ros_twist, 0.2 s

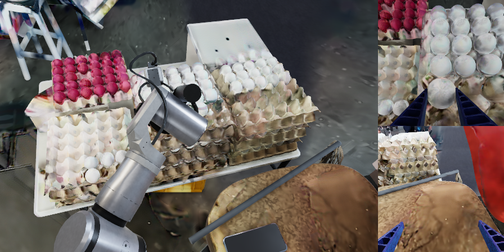R 334 -318 272, 92 26 -29, 26 -97 -3, 103. L 640 345 319, 66 27 -70, 39 -92 0, 40. Camera 126 224 953, 60 2 -80, 12 -99 6

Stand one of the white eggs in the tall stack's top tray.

right_twist: {linear: {x: 0.000, y: 0.000, z: 0.000}, angular: {x: 0.00, y: 0.00, z: 0.00}}
right_gripper: {position: 0.103}
left_twist: {linear: {x: 0.005, y: -0.002, z: -0.033}, angular: {x: 0.00, y: 0.00, z: 0.00}}
left_gripper: {position: 0.033}
